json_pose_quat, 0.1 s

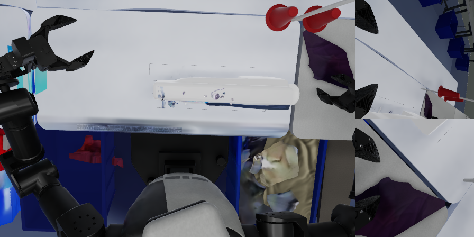R 358 -562 59, 33 29 -90, 67 -74 0, 64. L 518 271 318, 40 -75 -53, -88 -47 0, 91. Camera 446 9 1176, -20 0 -98, 0 -100 0
{"right": {"position": [0.358, -0.562, 0.059], "rotation": [0.080, -0.909, -0.348, -0.213], "gripper": 0.064}, "left": {"position": [0.518, 0.271, 0.318], "rotation": [0.248, 0.751, -0.450, 0.415], "gripper": 0.091}}

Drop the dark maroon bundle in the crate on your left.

{"right": {"position": [0.362, -0.558, 0.063], "rotation": [0.080, -0.906, -0.354, -0.219]}, "left": {"position": [0.518, 0.271, 0.317], "gripper": 0.092}}
